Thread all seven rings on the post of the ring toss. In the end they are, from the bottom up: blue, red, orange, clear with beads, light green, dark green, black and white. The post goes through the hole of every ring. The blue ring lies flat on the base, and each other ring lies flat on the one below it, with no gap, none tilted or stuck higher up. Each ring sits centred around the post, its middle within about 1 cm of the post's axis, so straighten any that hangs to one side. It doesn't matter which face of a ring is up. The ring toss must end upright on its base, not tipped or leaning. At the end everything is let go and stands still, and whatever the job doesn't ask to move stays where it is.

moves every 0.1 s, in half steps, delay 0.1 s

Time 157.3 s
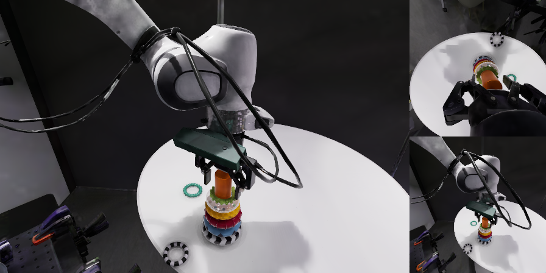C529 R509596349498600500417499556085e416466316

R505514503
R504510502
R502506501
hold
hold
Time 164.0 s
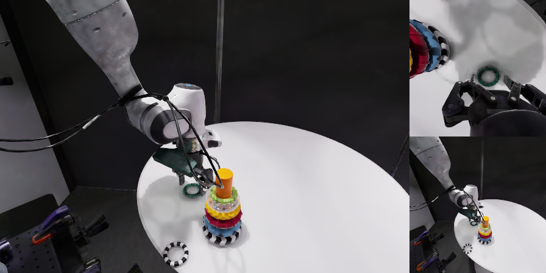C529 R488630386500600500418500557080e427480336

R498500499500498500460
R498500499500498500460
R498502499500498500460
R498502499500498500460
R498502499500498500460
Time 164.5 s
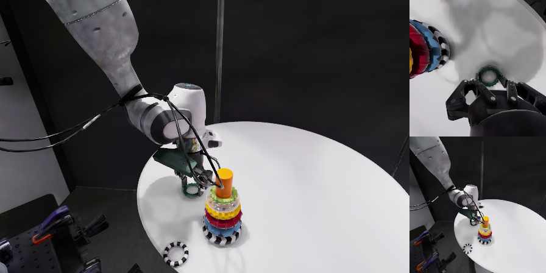C529 R488630386500600500418500557065e428480336

hold
hold
hold
hold
hold
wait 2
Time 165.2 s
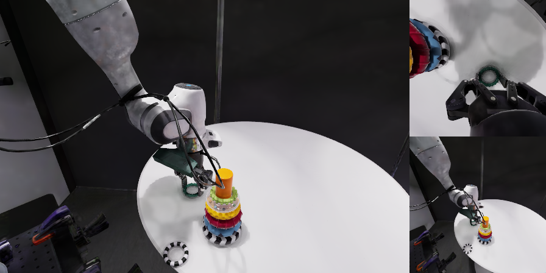C529 R488630386500600500417500556065e427479335

hold
R498494499
R498488499
R504464497
R508440493
R519402485
R527366478
R538338465
R526366470
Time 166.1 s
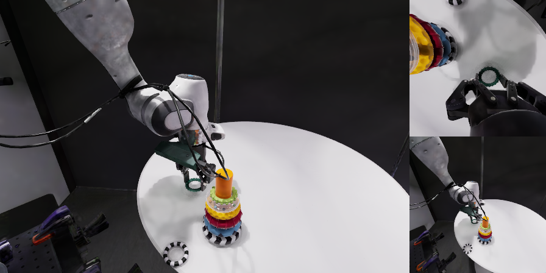C529 R491624385501600500417500555065e425477334

R526362466
R527362460
R532350453
R540338446
R542332443
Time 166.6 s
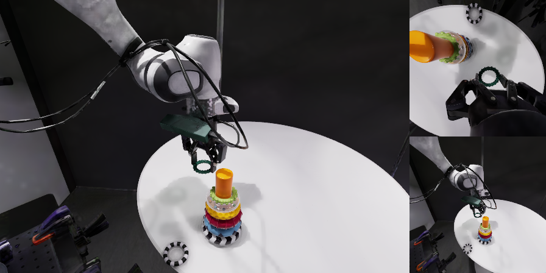C529 R499599379501600500417501555065e415468324

R538354432
R536378424
R528424413
R521458412
R514482418
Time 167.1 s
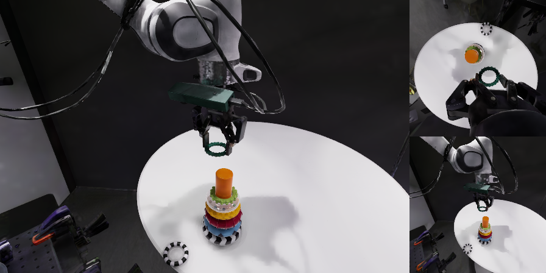C529 R507578366502600500417502556065e408463318

R505494431
R498498445
R495498457
R494496468
R495494473
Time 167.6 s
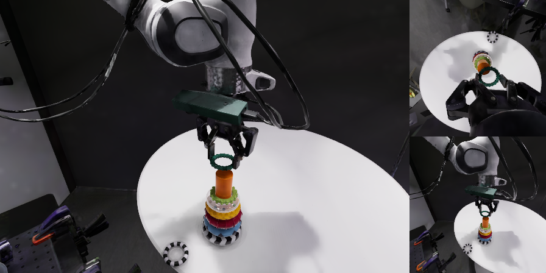C529 R510580354500600499417500555065e409463315

R498494477
R499490484
R499490484
R500490482
R501492480
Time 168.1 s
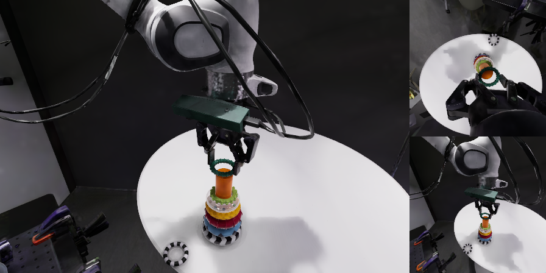C529 R510581351499600499417500555065e409463315

R500490482
R500490487
R499488493
R498486495
R497486496
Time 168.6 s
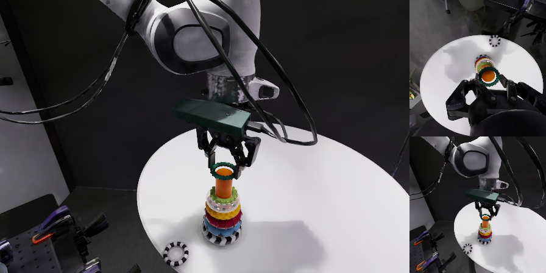C529 R510582349499600499417500555065e409463314

R497486496
R498486495
R496486496
R496490496
R496494500
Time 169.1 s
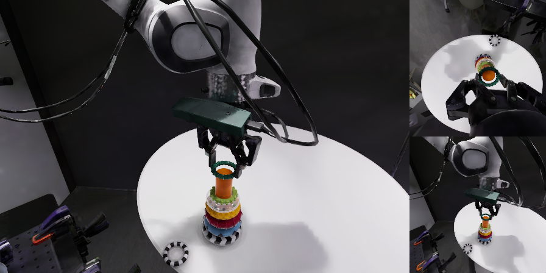C529 R510580349500600500417500556065e408463314

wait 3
R501504503
hold
R503502504
R503502504
R504502502
hold
hold
R504504502
R505504503
R504512504
R506518505
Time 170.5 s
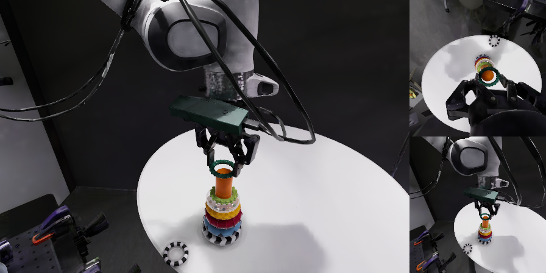C529 R509580349500600500417500556065e407462314

R506530505
R507538504
R505546503
R504548502
R502544501
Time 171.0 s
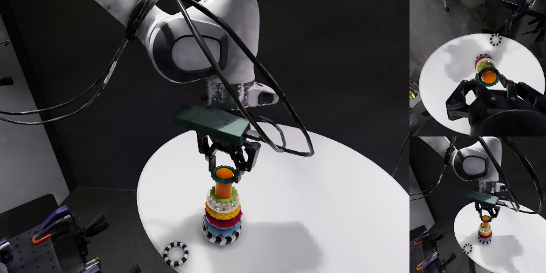C529 R510584349500600500417500556065e410463314

R499538502
R497530501
R497524501
R497520501
R497518501
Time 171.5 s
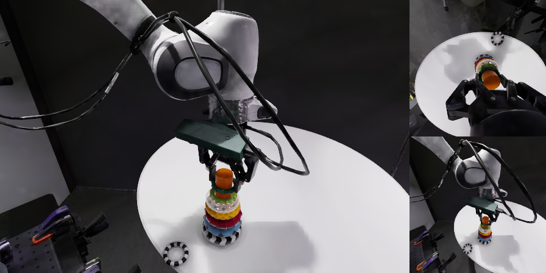C529 R511592349500600500417500556065e414465316

R496516500
R496516500
R496512500500502500524
R496508500500502500524
R496504500500502500524
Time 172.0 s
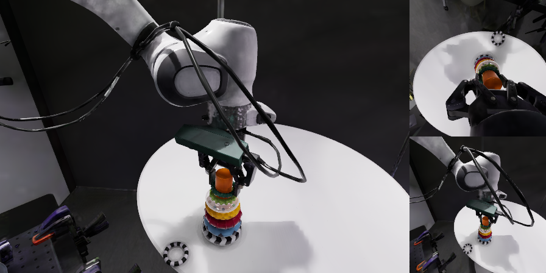C529 R511594349500600500417500556068e415466316

R496502500500502500517
R496502500500502500508
R496502500
hold
hold
